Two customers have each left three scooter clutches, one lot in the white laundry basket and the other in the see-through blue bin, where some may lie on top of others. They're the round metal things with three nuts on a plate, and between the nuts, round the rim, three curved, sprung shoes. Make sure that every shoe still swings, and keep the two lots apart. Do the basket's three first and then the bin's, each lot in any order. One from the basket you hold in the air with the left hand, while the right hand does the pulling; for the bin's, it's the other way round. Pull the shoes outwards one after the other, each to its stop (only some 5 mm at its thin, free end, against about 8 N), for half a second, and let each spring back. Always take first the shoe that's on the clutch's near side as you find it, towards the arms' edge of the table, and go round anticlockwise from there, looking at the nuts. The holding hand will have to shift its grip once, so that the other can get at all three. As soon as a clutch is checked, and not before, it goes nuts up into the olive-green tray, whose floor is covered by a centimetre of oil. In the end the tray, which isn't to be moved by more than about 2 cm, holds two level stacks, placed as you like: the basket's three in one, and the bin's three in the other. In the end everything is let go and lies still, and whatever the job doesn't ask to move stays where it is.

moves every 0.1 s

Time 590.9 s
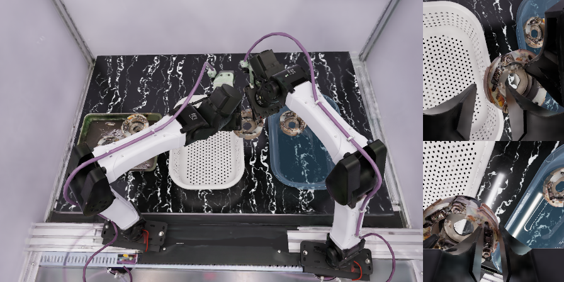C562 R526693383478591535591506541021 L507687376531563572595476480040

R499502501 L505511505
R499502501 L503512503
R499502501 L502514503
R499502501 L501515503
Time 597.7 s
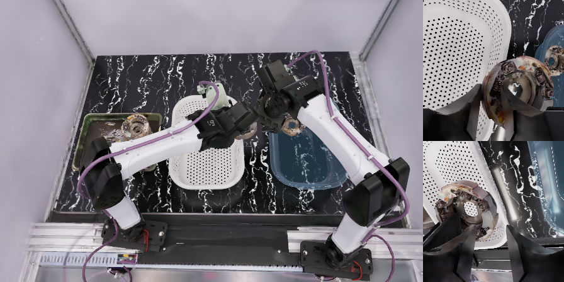C562 R526688372482590540587534464041 L503692375499563578594474522027

R499498501 L499502499
R499498501
R499498501
R499498501
R497502501
R495505500500500500500
R494510502
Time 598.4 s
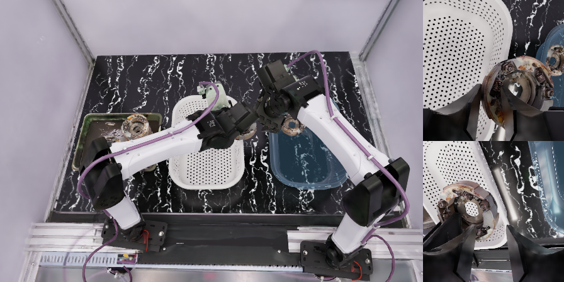C562 R526688372481590540587534464041 L503693375499563578594474522027

R494514502
R496517504
R497521503
R498519502
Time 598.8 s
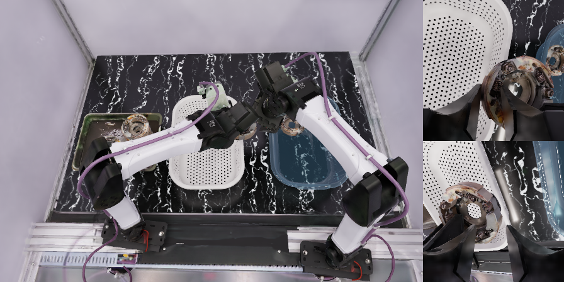C562 R525689373481589541587535465041 L503693375499563578594474522027

R498520503
R498520503
R498522503498501499500
R498521502497502498500
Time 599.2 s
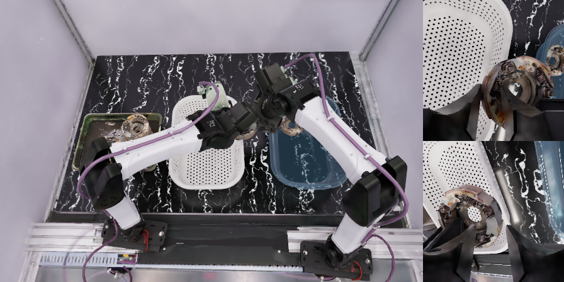C562 R524691373480589542587536466041 L503693375499563578594474522027

R499519501497501498500
R499516501497501498500
R499517501497501498500
R499517501497501498500
R499517501497502498500
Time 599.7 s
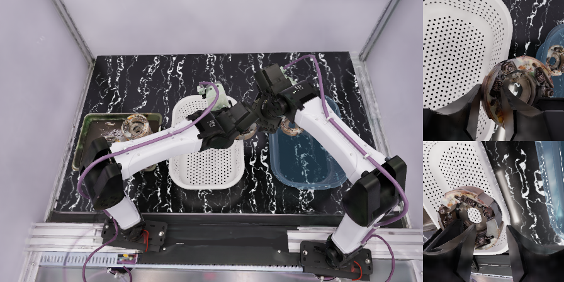C562 R524691374480588542587536466041 L503693375499563578594474522027

R500516500497501498500
R500514500497501498500
R501509500
R501503501
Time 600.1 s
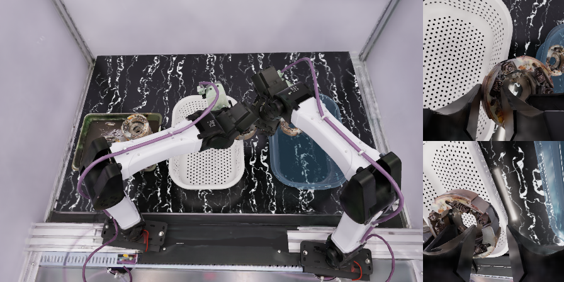C562 R524695373481590539587534465041 L503693375499563578594474522027

hold
hold
hold
R501500500500501500460
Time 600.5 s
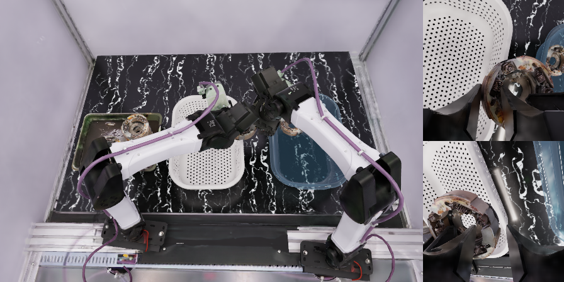C562 R524695374482590540587533464034 L503693375499563578594474522027

R500500500500501501460
R500500500500501501473
R499499500500501501478 L500500500
R497493502502500503478 L498507498498501503514
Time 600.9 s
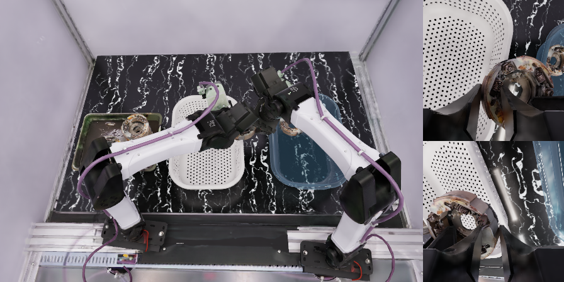C562 R524696374482590540587533464023 L503693375499563578594474522027

R496487504503500505478 L497514496496502505514
R496487504503500505490 L497514496496501505514
R493481506505500506490 L492518493495501507500
R489473511508500508490 L486514486493501510500
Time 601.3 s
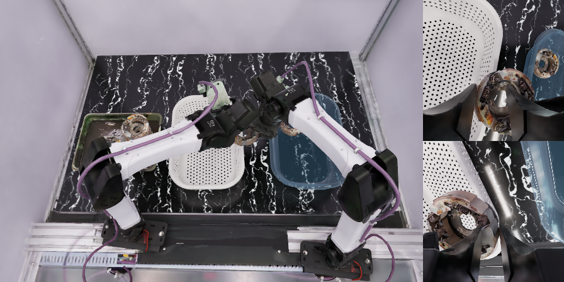C562 R526700371487593535588527461023 L505690377502560580592468521040

R488469513510500510490 L482508481493502511500
R487469513510497510490 L479497475493505512500
R487469513510494510490 L475489470492508513500
R487470515509487509490 L477496476492515516500
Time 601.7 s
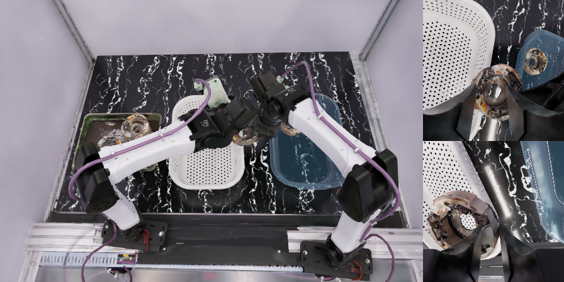C562 R526700371487593534589526463023 L505681373507557582591463518040

R487470517509479509490 L481507484492523519500
R486470519508473509490 L487520493492529521500
R487471522508471508490 L494526500491534521500
R488471522508469508490 L497532504492536520500
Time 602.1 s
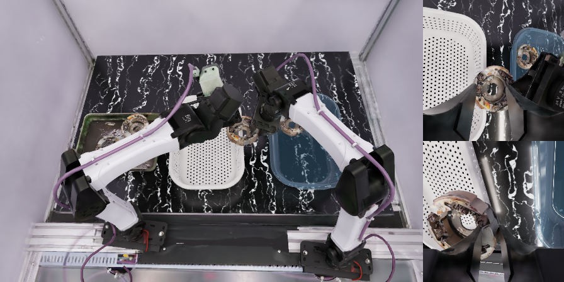C562 R526700374480593531594526481023 L503673375520554581594466500040

R488473518507469507490 L500537502491537520500
R488473512506475508490 L501540495491531518500
R488473509505477508490 L502542492491530517500
R488473507504478508490 L502544491490528516500
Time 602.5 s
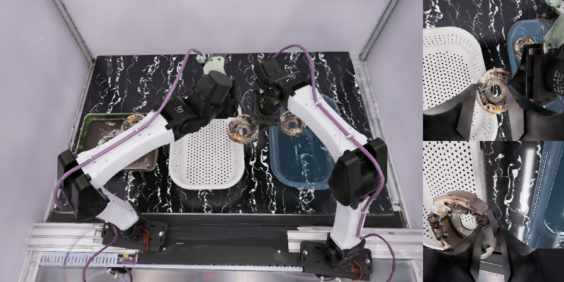C562 R525701378476593526597525500023 L505671379535554577593472478040

R489473507503479508490 L500545493490526515500
R489473507504482509490 L499546492490523515500
R491475505503480508490 L500548491490525514500
R491476503502478508490 L501551490489528515500
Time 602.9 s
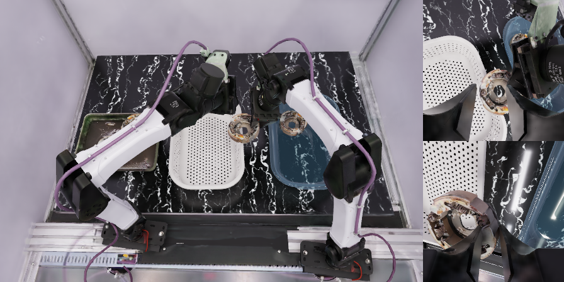C562 R525700380473594522596524515023 L505670381545552573590475463040

R490475503502479508490 L500553491489527514500
R490477501501480509490 L501554488489526514500
R492478498501481509490 L503553485489525513500
R492477496500485509490 L502553484488521513500
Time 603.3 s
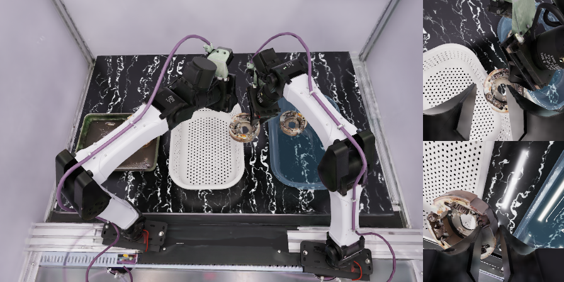C562 R525701382471594517593523528023 L505670383554552566583479449040

R491476496501489509490 L500554484487516513500
R490475495501493510490 L499554485486512512500
R490475495501494510490 L498553485486510512500
R490475495501495510490 L497552486486508512500
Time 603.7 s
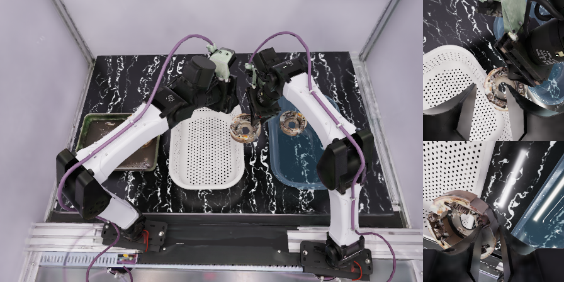C562 R525701382471594516592523532023 L506671382557552563580480444040

R490475495500495510490 L496552486486508512500
R490477496500496510490 L496549487487507511500
R491481496500497509490 L494536487489505508500
R493489496499498507490 L496517489493503504500
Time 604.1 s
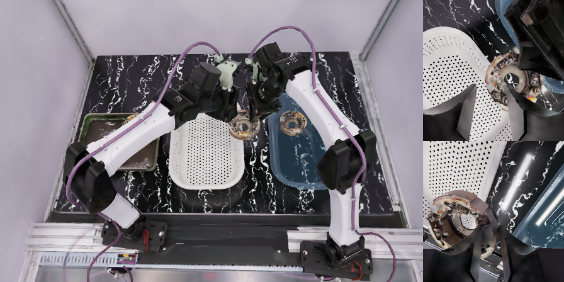C562 R524696383465592516589528535023 L505684380555564554579481442040

R495494495499499504490 L498503493497502501500
R496495496 L499498497
R498496498 L499496499
R498496499 L499495500
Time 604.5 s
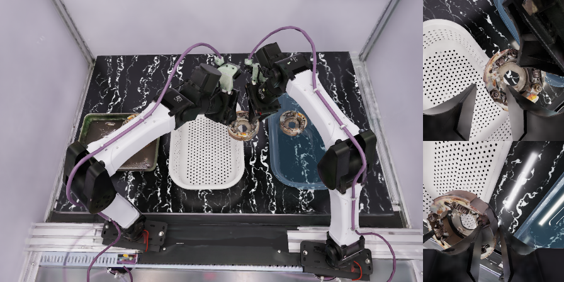C562 R523696382463592514588531535023 L505685379555566551578480441040

R499496499 L500495501
R499496500 L500495502
R500497500 L500495502
R500497500 L500495502
R500497500 L500495502
L500495502
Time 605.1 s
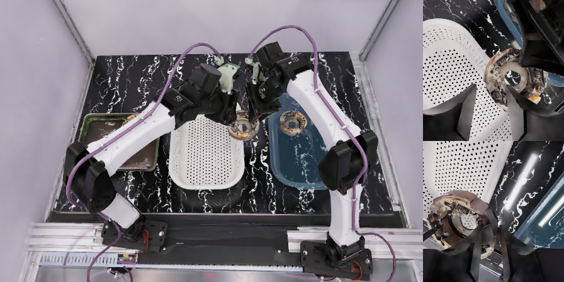C562 R523695381462591515588531536023 L505685379555566551578480441040

L500495501
R500503501 L500495501
R500504501 L500495501
R500504501 L500496501
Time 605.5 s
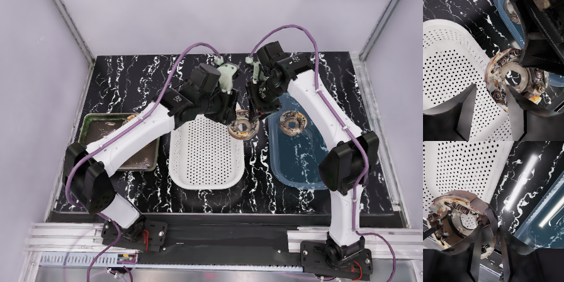C562 R523694381462591515588531535023 L505684379555565551578480441040

R500504501 L501497501
R500503501 L501498501
R500503501 L501499501
R500502501 L501499501
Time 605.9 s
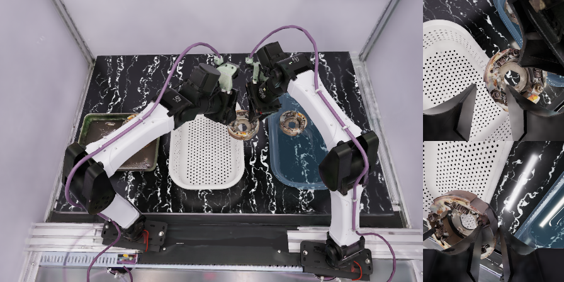C562 R523694381462591515588531535023 L505684379556565552578480441040

R501502501 L501499501
R501502501
R501502501
L503503503
L505507505500502500500
L507512506
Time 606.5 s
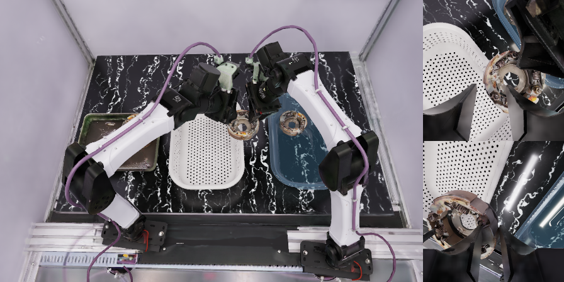C562 R523695382462591515588531535023 L505683379556564553578480440040

L508516507
L508521506
L508525505498501503500
L506525503497501503500
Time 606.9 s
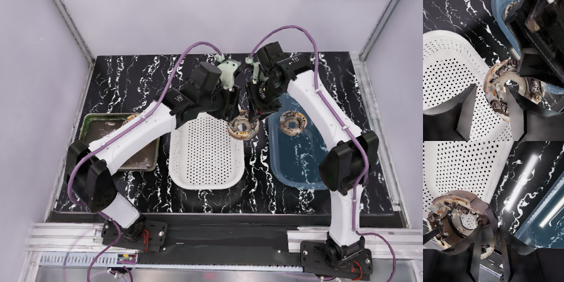C562 R523695382462591515588531535023 L507683382558562554578480440040

L505525502497501503500
L505527501497501504500
L505530500496501504500
L504530499496501505500
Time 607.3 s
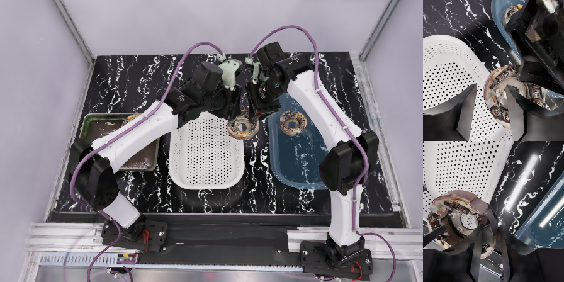C562 R523695382462591515588531535023 L508684383558560555577480440040

L501529499495501505500
L500525498496501504500
L500524497496501504500
L501524497496501504500
